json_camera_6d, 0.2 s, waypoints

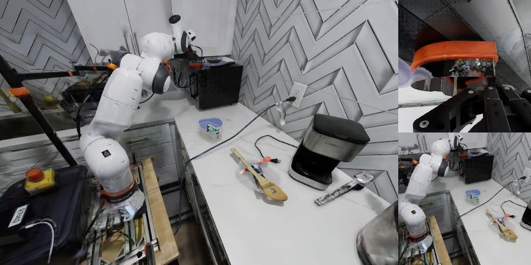R -68 -568 1062, 19 13 97, -97 -12 20, 3. Camera 515, -2 -82 -57
{"arm": {"position": [-0.068, -0.568, 1.062], "rotation": [-0.147, 0.984, -0.104, -0.971, -0.124, 0.203], "gripper": 0.003}}

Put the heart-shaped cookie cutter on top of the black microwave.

{"arm": {"position": [-0.068, -0.573, 1.074], "rotation": [-0.139, 0.987, -0.086, -0.972, -0.119, 0.201], "gripper": 0.000}}
